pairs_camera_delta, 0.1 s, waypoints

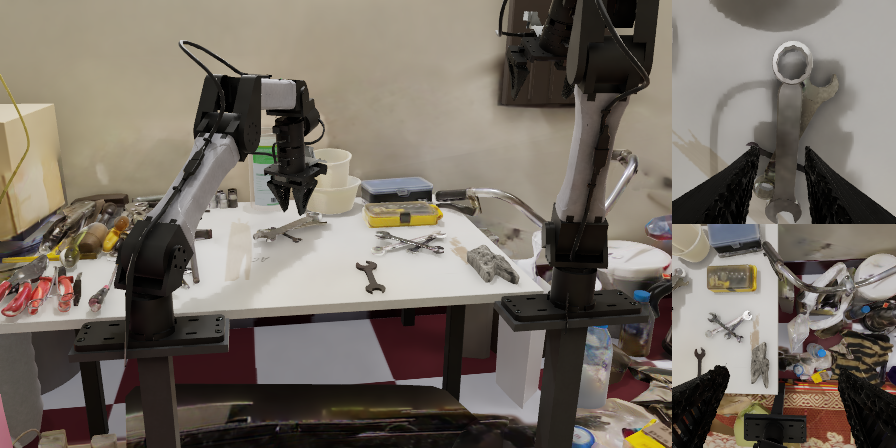R 365 -236 1163, -8 72 69, 99 -1 12, 94. L -91 -35 1386, 1 89 45, 86 23 -47, 41. Camera 456, 0 -95 -32

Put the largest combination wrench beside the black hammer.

R: position x=+0 y=+0 z=+0 | L: position x=-1 y=+22 z=+2 rotation rx=-2.6 ry=-0.2 rz=+0.6 grip=+1
